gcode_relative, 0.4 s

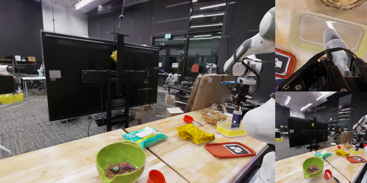R 266 -434 172, 0 0 -100, -14 -99 0, 28. Camera -16 611 419, 79 -59 -18, -59 -81 3

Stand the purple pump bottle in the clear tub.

G91 G1 X0.5 Y0.4 Z-2.0 A0.0 B0.3 C0.0 S61.5
